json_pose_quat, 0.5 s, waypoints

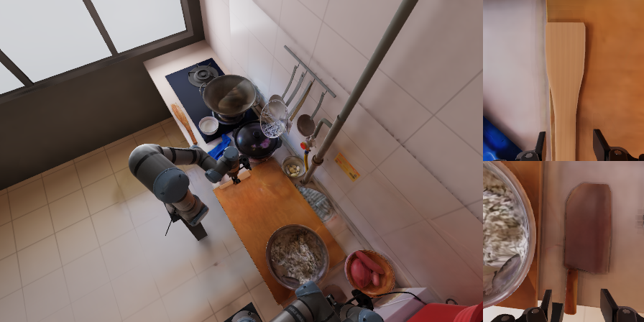R 340 -455 239, -1 10 -99, 5 -99 -10, 50. L 327 318 68, 0 0 -100, -1 -100 0, 49. Camera 58 -215 1419, 25 40 -88, 85 -52 0
{"right": {"position": [0.340, -0.455, 0.239], "rotation": [0.052, -0.998, -0.026, 0.004], "gripper": 0.050}, "left": {"position": [0.327, 0.318, 0.068], "rotation": [0.001, -1.000, 0.007, 0.002], "gripper": 0.049}}

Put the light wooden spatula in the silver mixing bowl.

{"left": {"position": [0.327, 0.321, 0.040], "rotation": [0.001, -1.000, 0.015, 0.002]}}
